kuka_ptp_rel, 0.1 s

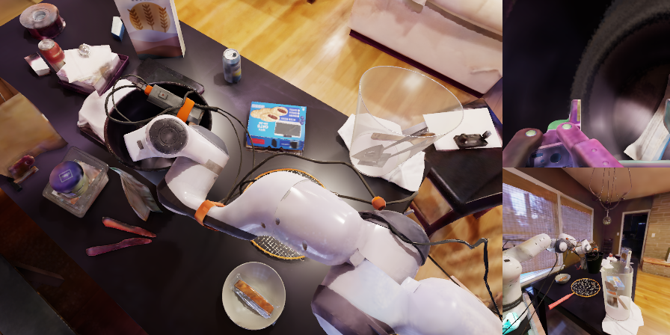R joints 10 63 -3 -52 -18 148 -96, 916 113 179, 58 -12 -81, -73 -51 -45, 65. Camera 373 244 959, 35 -30 -89, -65 -76 0

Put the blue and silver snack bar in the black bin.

PTP_REL {A1 -0.22, A2 -1.78, A3 0.53, A4 -0.57, A5 0.26, A6 -0.93, A7 0.96}
GRIP(64.3)
